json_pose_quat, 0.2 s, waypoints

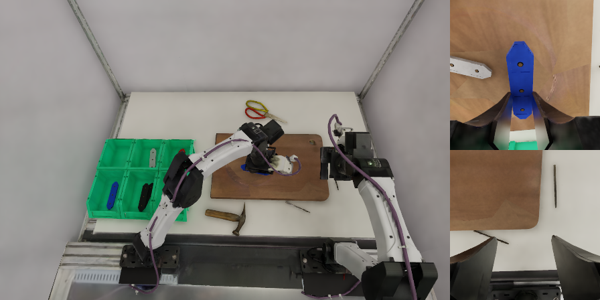R 250 -306 176, 55 -1 -83, -1 -100 0, 70. L 309 -59 83, 2 -25 -97, -96 25 -8, 25. Camera -153 13 975, 52 4 -85, 3 -100 -3
{"right": {"position": [0.250, -0.306, 0.176], "rotation": [0.003, 0.957, -0.005, 0.289], "gripper": 0.070}, "left": {"position": [0.309, -0.059, 0.083], "rotation": [0.068, 0.601, -0.789, 0.105], "gripper": 0.025}}

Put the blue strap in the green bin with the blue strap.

{"right": {"position": [0.250, -0.307, 0.175], "rotation": [0.003, 0.958, -0.005, 0.288]}, "left": {"position": [0.302, -0.017, 0.125], "rotation": [0.063, 0.659, -0.740, 0.123], "gripper": 0.000}}
